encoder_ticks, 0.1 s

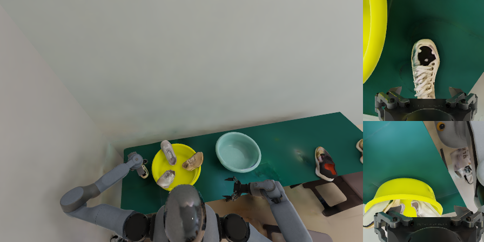R joints -147 33 111 130 -133 13 69, 225 -249 259, 20 72 -66, -95 31 4, 102. L joints 149 15 -103 -114 32 -11 69, 435 375 110, 28 18 -94, -52 85 1, 96. Camera -41 -4 1304, 62 2 -78, 1 -100 -3
376,2424,3308,3525,530,2201,2839,102,3746,2223,876,748,2409,1928,2837,96

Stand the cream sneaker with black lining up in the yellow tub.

376,2424,3308,3525,530,2201,2839,103,3747,2223,877,747,2410,1928,2836,95
